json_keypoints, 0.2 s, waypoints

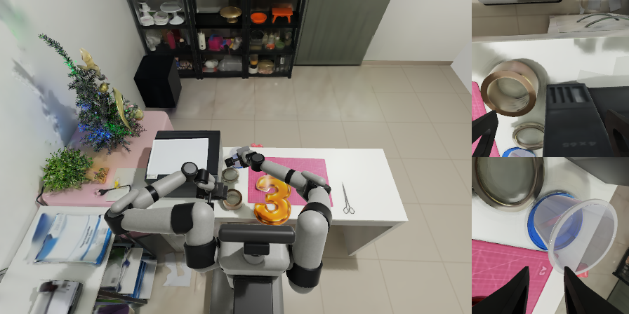R 550 43 131, 39 20 -90, 82 37 44, 28. L 303 173 182, 1 -1 -100, 3 100 0, 90. Camera -178 29 1232, 56 4 -83, 4 -100 -2
{"right": {"points": [502.5, 19.2, 238.6, 529.7, 33.9, 120.2, 569.4, 51.7, 141.4]}, "left": {"points": [301.8, 173.1, 301.9, 304.4, 227.3, 181.6, 301.3, 117.7, 182.1]}}

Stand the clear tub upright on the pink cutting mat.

{"right": {"points": [503.7, 18.3, 238.3, 532.4, 32.6, 120.2, 571.5, 50.5, 141.6]}, "left": {"points": [301.8, 173.1, 301.9, 304.4, 227.1, 181.6, 301.3, 117.9, 182.1]}}
